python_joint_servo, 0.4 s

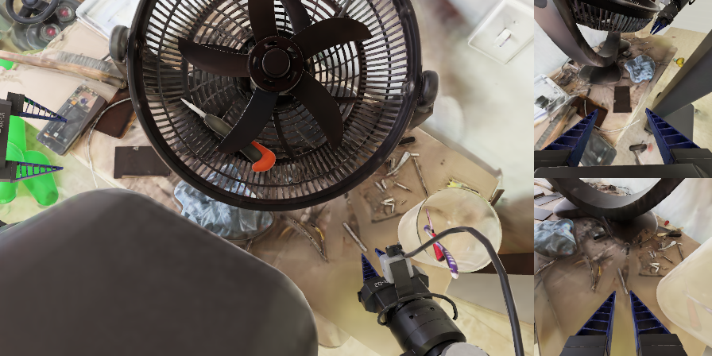R joints -15 -89 64 -124 33 7 -5, 266 -223 66, 48 55 -69, 75 -66 0, 27. L joints 62 94 2 -95 6 -60 60, 162 380 156, 42 -73 -53, -87 -50 0, 89. Camera 150 -57 868, 19 10 -98, 48 -88 0
right.servo_j([-0.264, -1.556, 1.122, -2.165, 0.576, 0.122, -0.088])
right.gripper.move(0.027)
left.servo_j([1.079, 1.632, 0.041, -1.656, 0.107, -1.040, 1.050])
left.gripper.move(0.089)

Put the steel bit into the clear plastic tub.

right.servo_j([-0.102, -1.356, 0.938, -1.963, 0.721, -0.006, -0.082])
right.gripper.move(0.028)
left.gripper.move(0.090)
